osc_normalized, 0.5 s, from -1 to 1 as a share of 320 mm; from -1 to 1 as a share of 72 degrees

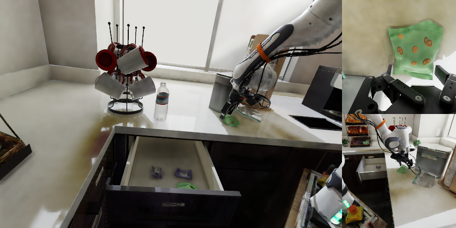R 508 -155 17, 23 1 -97, -3 100 0, 89. Camera 172 682 369, 60 -69 -41, -71 -69 12

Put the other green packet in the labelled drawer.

[-0.001, -0.001, -0.003, 0.000, 0.000, 0.000, -0.99]
